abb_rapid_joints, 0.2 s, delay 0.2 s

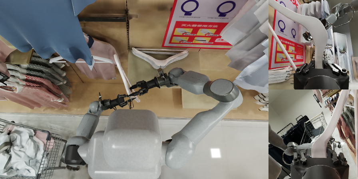R joints 53 47 -122 97 108 7 -65, 362 -1 236, -28 92 -26, 84 11 -54, 63. L joints 66 -68 -13 -90 -30 -23 61, 367 -29 131, 24 -93 28, -96 -26 -4, 24. Camera -9 -47 1312, 34 2 -94, 2 -100 -1
T_ROB_R: MoveAbsJ [53.2,47.0,-121.8,96.6,108.4,6.7,-64.7], vmax, fine, tool0;
T_ROB_R: g_MoveTo 63.1;
T_ROB_L: MoveAbsJ [66.0,-67.6,-12.8,-89.7,-29.7,-22.8,61.4], vmax, fine, tool0;
T_ROB_L: g_MoveTo 24.4;

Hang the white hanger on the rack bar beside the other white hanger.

T_ROB_R: MoveAbsJ [55.7,44.8,-122.8,95.7,108.0,4.8,-67.4], vmax, fine, tool0;
T_ROB_R: g_MoveTo 64.6;
T_ROB_L: g_MoveTo 0.0;
